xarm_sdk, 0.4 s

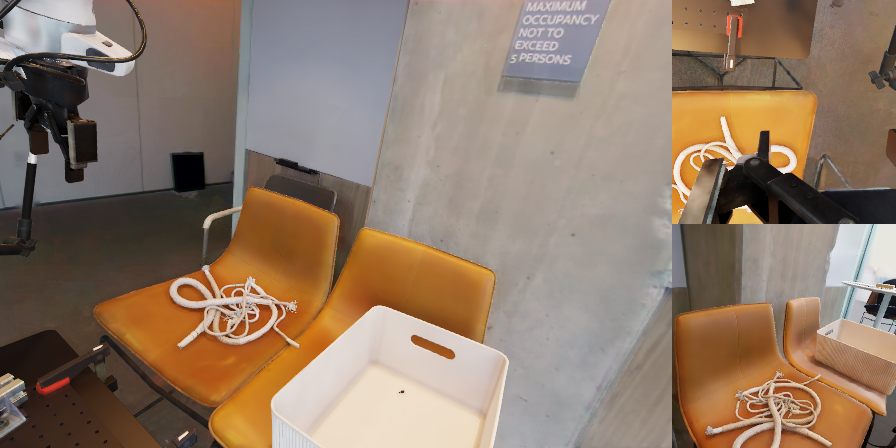R 325 181 410, -1 29 -96, -17 94 28, 85. Camera 157 -448 562, 79 51 -34, 58 -80 14
arm.set_servo_cartesian([324.7, 180.9, 410.2, 163.5, 2.2, -170.4])
arm.set_gripper_position(850)

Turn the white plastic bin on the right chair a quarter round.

arm.set_servo_cartesian([345.6, 139.1, 393.5, 166.4, 1.7, -171.1])
